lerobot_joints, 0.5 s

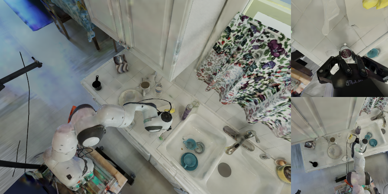R joints -2 34 -29 -108 24 136 95, 556 -303 247, -1 0 -100, 66 -75 -1, 44. Camera 240 -392 1438, 36 28 -89, 61 -79 0
{"j1.pos": -1.8, "j2.pos": 34.0, "j3.pos": -28.8, "j4.pos": -107.7, "j5.pos": 24.5, "j6.pos": 136.5, "j7.pos": 94.9, "grip.pos": 51}

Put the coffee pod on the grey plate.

{"j1.pos": -0.6, "j2.pos": 30.5, "j3.pos": -30.7, "j4.pos": -106.7, "j5.pos": 21.8, "j6.pos": 132.4, "j7.pos": 96.1, "grip.pos": 5}
